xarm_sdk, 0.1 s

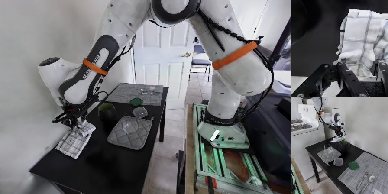R 661 188 89, 9 -8 -99, 3 100 -8, 42. Camera 182 502 533, 28 -79 -54, -95 -31 -4
arm.set_servo_cartesian([661.2, 187.6, 88.6, -175.4, 5.5, 179.0])
arm.set_gripper_position(400)

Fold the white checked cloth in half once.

arm.set_servo_cartesian([665.1, 221.1, 75.2, -175.6, 5.3, 178.4])
arm.set_gripper_position(50)
